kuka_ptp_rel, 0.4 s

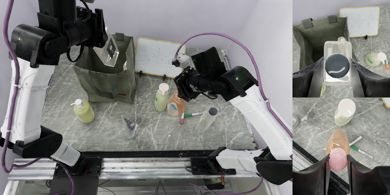R joints 35 73 86 -65 -4 -7, 237 -132 286, 48 40 -78, 68 -73 4, 30. L joints -23 90 131 -66 -6 -5, 343 170 467, 86 -28 -43, -29 -96 4, 45. Camera -126 34 852, 51 -4 -86, -1 -100 4

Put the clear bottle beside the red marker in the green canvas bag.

R: PTP_REL {A1 4.07, A2 -1.99, A3 -4.66, A4 2.69, A5 -0.76, A6 -0.44}
R: GRIP(0.0)
L: PTP_REL {A1 0.47, A2 3.08, A3 -4.71, A4 4.60, A5 -2.02, A6 -1.44}
L: GRIP(0.0)
